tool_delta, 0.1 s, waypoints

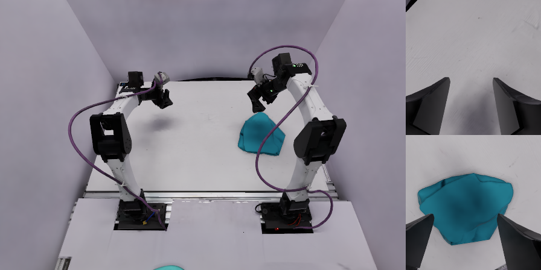R 245 665 559, -41 86 31, 62 1 78, 86. L -197 721 650, 67 52 54, 62 2 -78, 61. Camera 859, -2 86 51, 100 2 0

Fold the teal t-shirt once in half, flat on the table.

done
